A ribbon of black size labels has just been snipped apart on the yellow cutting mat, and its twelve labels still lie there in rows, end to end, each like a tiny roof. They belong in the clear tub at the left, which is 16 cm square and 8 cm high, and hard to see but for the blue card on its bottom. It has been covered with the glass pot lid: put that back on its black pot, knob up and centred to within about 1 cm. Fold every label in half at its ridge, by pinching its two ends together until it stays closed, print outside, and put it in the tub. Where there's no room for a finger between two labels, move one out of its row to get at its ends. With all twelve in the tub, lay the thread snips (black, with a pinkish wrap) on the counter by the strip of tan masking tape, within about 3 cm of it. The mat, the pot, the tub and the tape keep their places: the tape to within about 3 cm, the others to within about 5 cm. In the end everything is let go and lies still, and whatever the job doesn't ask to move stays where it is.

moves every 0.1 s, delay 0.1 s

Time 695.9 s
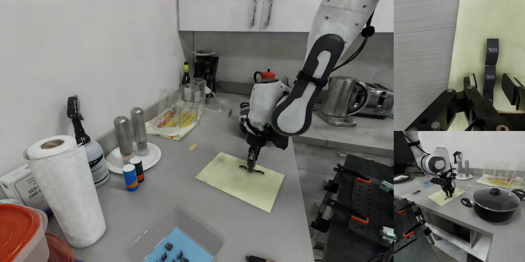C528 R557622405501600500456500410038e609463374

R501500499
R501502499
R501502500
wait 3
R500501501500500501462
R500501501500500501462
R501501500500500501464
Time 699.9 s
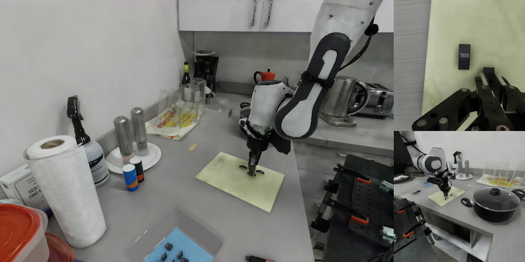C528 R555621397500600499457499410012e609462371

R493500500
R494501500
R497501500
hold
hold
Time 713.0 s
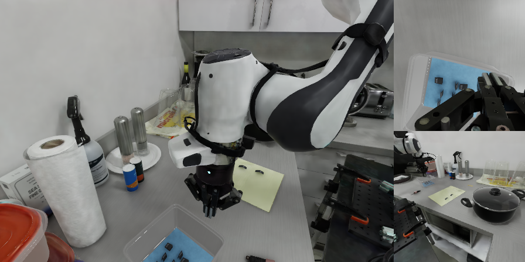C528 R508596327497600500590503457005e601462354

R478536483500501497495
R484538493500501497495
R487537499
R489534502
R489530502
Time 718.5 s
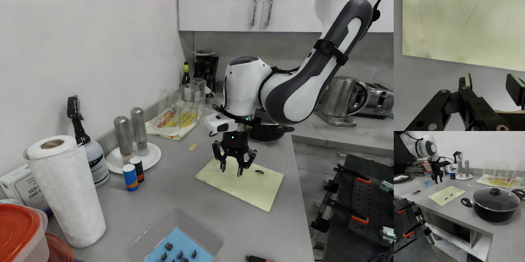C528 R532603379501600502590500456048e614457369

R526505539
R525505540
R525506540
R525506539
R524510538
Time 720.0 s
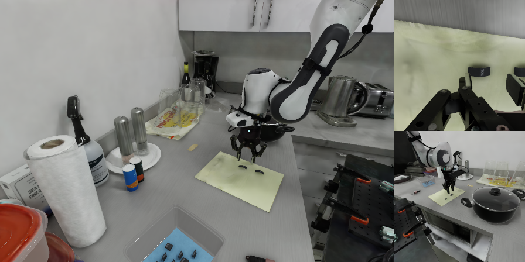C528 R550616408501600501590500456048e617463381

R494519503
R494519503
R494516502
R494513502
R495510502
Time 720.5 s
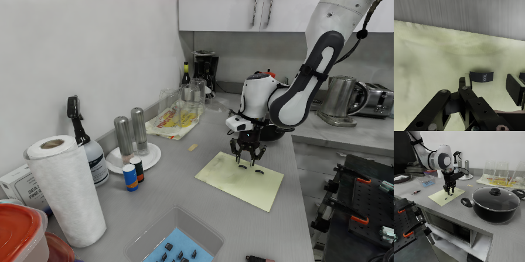C528 R550619408501600500590499457048e615465383

R495509503
R495508503
R496508502
R497506501
R498504500
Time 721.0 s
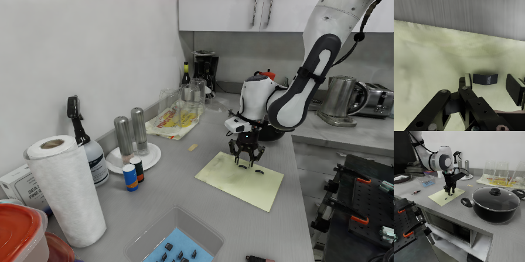C528 R549621408500600500590500457048e614466384

hold
hold
R500498500
R501498500
R501498500
R502499500
R502501500
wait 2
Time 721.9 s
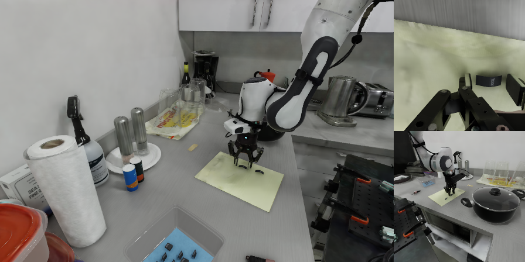C528 R549622409500600500590500457048e613467384

hold
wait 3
R501500499500500500460
R501500499500500500460
R501500499500500500460
R500500499500500500464
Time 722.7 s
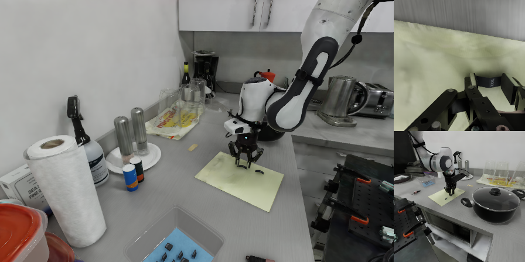C528 R549622408500600500590500457022e613467384

R501500499500500500473
R500500499500500500482
R500500500500500500491
R500500500500500500495
R500500500500500500495
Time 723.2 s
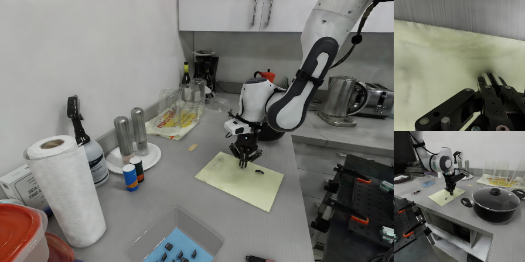C528 R549622408500600500590500457005e614466384

R500500500500500500495
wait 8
R500494500
R500487500
R499473498
R498459496
R493454485
R491454475
R488463464
R485472457498501498495
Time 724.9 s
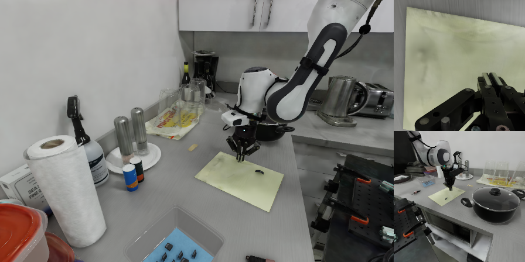C528 R542610403498600502591502458005e616461378

R484479455498501498495
R482484454498502498495
R481485455498502497495
R481486457498502497495
R479485458499501497495
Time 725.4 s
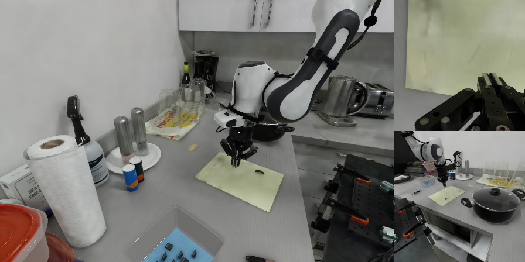C528 R535607387498600501591502458005e614459372

R477485459
R475485460
R475485460
R474486460499502498495
R474487459498502498495
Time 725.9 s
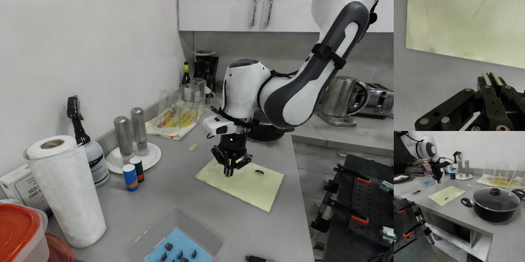C528 R525603371498600502591502458005e610458366

R474488459498502498495
R473489458498502497495
R473491458498502497495
R472493457497502497495
R471494456497501497495
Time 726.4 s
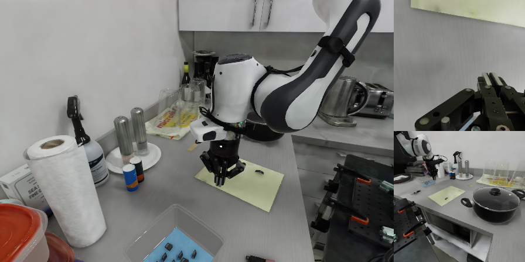C528 R516599356498600503591503458005e606459361

R471495456497501497495
R470496456497502497495
R470497456497502497495
R470498456497502497495
R470502456497501497495
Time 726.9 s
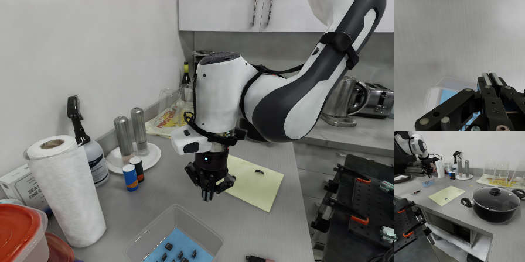C528 R507597341498600502591503458005e601462357

R470505457497501497495
R473517462498501497495
R477526469498501497495
R483526481499501497495
R487528492499501497495
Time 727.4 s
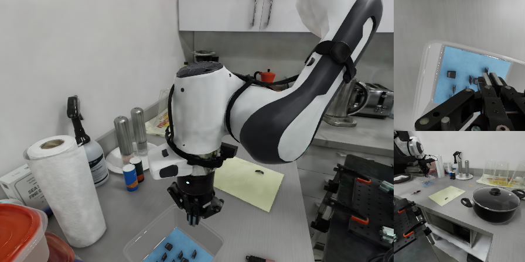C528 R500602327498600500590502457005e594468354

R489526499
R491524502
R491520502
R492517500
R492514499
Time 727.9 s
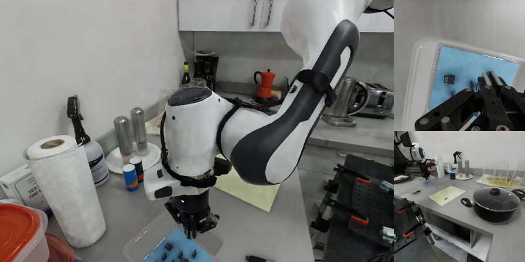C528 R499611327501600500590500457005e589474354

R492511499
R492510499
R492510499
R492510499
R492508500
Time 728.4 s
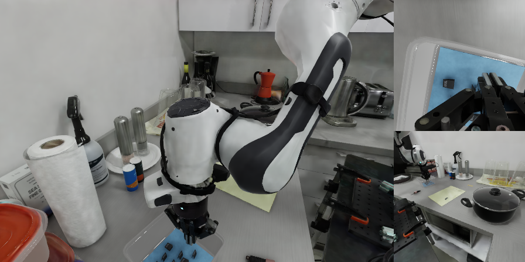C528 R499615326501600500590499457005e587477353

R493505500
R493502500
R493501500
R493500500
R493500500
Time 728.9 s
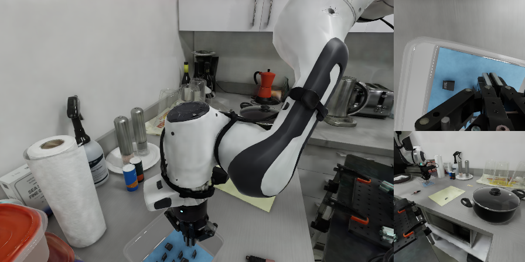C528 R498616326500600500590500457005e586478353

R495501500
R497501500
hold
hold
hold
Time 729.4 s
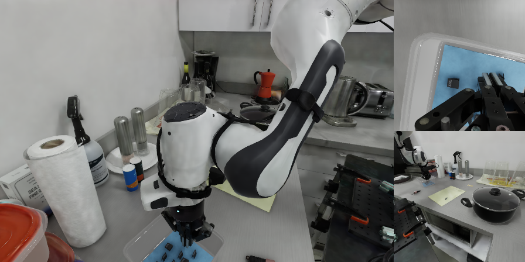C528 R497616326500600499590500456005e586479353

R502499501
R502499501
R502499501
R501499501
hold
hold
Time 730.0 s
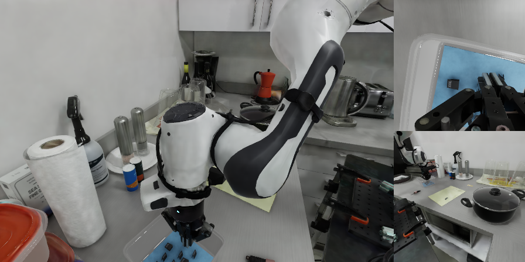C528 R497616326500600500590500456005e586479353

hold
R501497500500500500514
R501495500500500500512
R501476500500500500511
R502457501
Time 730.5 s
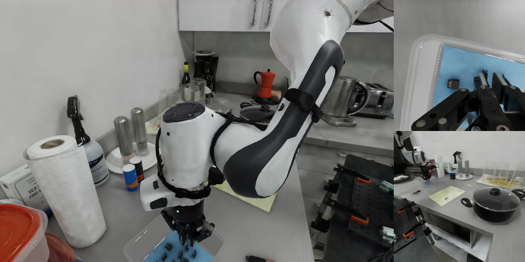C528 R497616327500600500590500456018e587478353

R508446507
R516442512
R529454522
R540468530
R547484534498499499531
